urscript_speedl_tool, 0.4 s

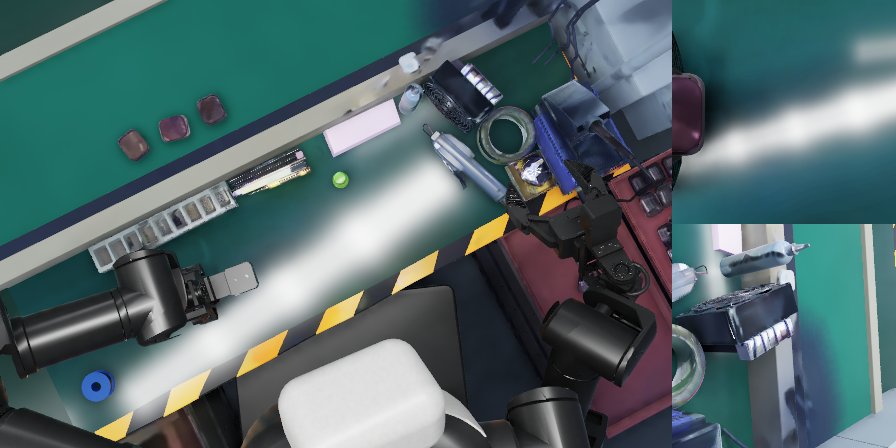R 326 1214 151, -30 58 75, 93 0 37, 92. L -243 1411 -59, 5 100 1, 32 0 -95, 50. Camera 1422, 0 100 5, 100 0 0

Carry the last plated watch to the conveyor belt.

speedl(in_tool([0.000, 0.000, 0.000, 0.00, 0.00, 0.00]), a=5) # right
rq_move(0) # right
speedl(in_tool([0.000, -0.006, -0.037, 0.00, 0.00, 0.00]), a=5) # left
rq_move(135) # left
